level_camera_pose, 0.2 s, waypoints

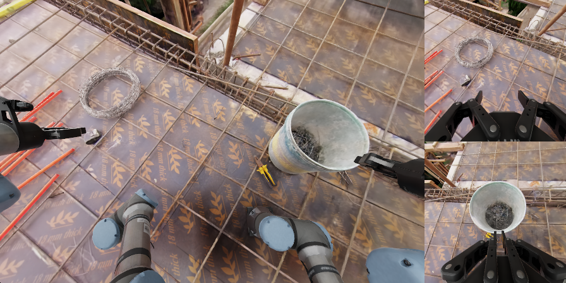R 413 414 68, 7 91 41, 89 12 -44, 15. L -508 461 192, 1 88 48, 100 0 -2, 87. Camera 886, -3 95 30, 100 3 0
R603604267507591541589512456015 L373615298501588548600500498087

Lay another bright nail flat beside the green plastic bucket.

R623587252510589545590511458015
